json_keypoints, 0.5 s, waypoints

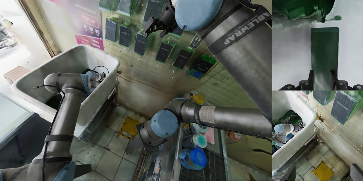R 370 -353 435, 48 3 -88, 2 -100 -2, 88. L 785 -161 -288, 46 -48 -75, 52 -54 66, 28. Camera -59 -40 663, 49 -36 -80, -37 -91 19
{"right": {"points": [312.1, -355.9, 540.6, 368.2, -299.0, 436.1, 370.9, -406.6, 434.4]}, "left": {"points": [729.6, -103.1, -198.1, 797.1, -173.6, -272.0, 772.2, -147.9, -303.7]}}

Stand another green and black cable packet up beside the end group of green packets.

{"right": {"points": [311.7, -356.2, 540.4, 368.1, -299.1, 436.3, 370.9, -406.6, 434.4]}, "left": {"points": [729.4, -103.6, -195.8, 796.2, -174.6, -269.8, 771.2, -148.5, -301.7]}}
